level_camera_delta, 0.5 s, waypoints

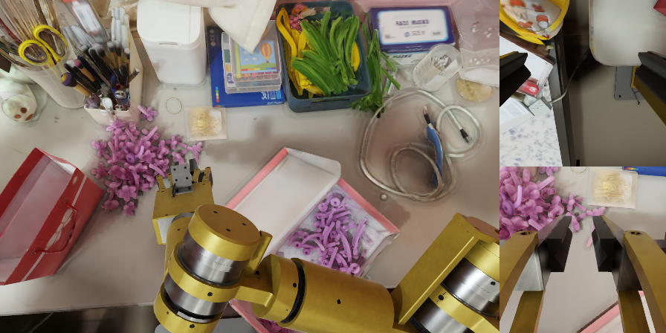R -81 662 192, -13 80 59, 98 1 20, 20. L -530 623 -25, 0 100 -3, 100 0 3, 91. Camera 774, 6 96 28, 100 -6 0

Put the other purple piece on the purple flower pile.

R516547524500513498501 L500500500
